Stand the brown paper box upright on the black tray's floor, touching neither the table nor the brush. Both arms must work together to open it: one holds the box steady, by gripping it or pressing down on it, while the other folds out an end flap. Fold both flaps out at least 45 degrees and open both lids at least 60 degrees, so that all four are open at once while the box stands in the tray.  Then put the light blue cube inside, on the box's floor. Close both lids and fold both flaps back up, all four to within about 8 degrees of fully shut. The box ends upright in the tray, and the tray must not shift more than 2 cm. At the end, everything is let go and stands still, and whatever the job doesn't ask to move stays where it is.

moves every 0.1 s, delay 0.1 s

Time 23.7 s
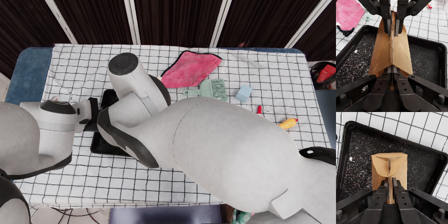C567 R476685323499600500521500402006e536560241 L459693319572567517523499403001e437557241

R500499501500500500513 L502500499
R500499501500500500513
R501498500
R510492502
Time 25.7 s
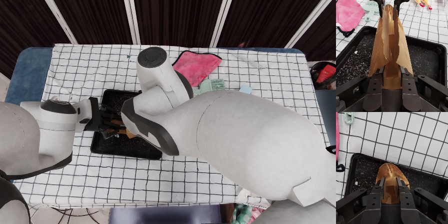C567 R493687329501600500520500402019e540559243 L460693319573567517523499403024e437557241

R498484489 L502489498500501501521
R487485487 L502490498500501501521
R477486485 L501491497500501501513
R464487483 L500493497500501501507
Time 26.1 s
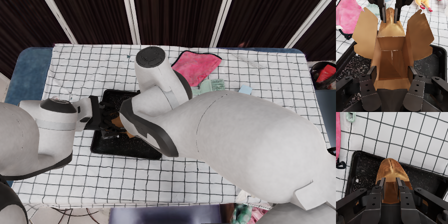C567 R491685329500600501521501402019e540559242 L461691320573566517524499403058e437556240

R456488482 L499493496
R466491485 L499494496
R472497489498500500519 L492486494498503501500
R477502492497500499519 L485480492496506501500
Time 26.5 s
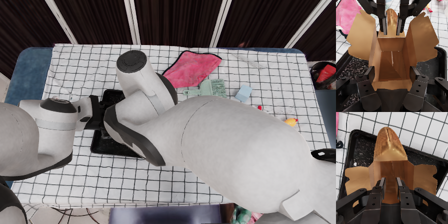C567 R480684325499600502522502402019e538559241 L461691320573566517524499403062e437556239

R484510494497501499534 L478472494494507500500
R487515495498501499524 L472467497493508499500
R493511496498500499531 L472467507493508499460
R496505498499500499522 L475469515492508499460
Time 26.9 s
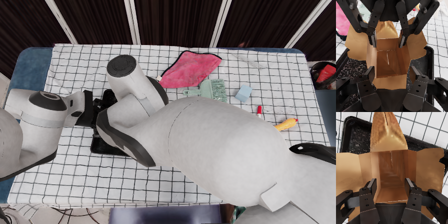C567 R474688323499600500521500402054e535561243 L456684318573568507516493402060e435554236

R498498499499500500513 L481474527491509499460
R499494500 L486479537490510500460
R499493499 L488486544489511500460
R500493499 L489491549488512500467
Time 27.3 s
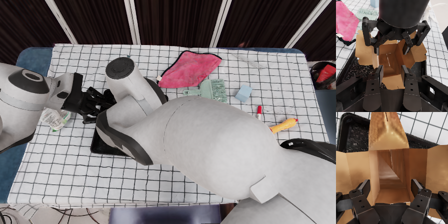C567 R473690323500600500521500402071e534562244 L451673324574567496508486401028e433555238

R500494498 L489497544489511500476
R503484497 L489501540490510500485
R506475497 L489502535491509500493
R511467498499497500500 L491503525494507500500
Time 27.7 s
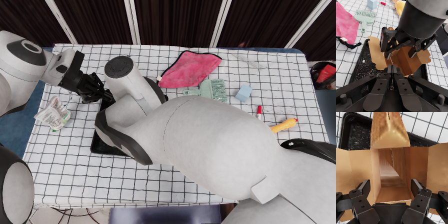C567 R473688324500600500522500402071e534562244 L450669335573566483499476403001e434561248

R514465498499494500500 L492504517496504500500
R515468497499491500500 L494505510497503500500
R515474496499490500500 L495504505
R513481494499491500500 L496503503
